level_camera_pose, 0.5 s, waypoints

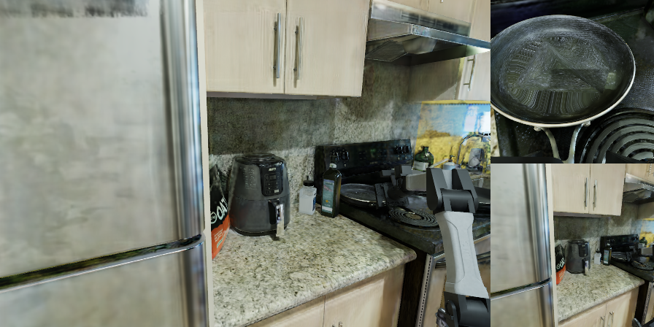R 644 425 1050, 6 53 85, 100 -4 -4, 74. Camera 453, 0 20 98, 100 0 0
R661606512506553585600496496074

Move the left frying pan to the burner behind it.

R657582505500549587600501499074
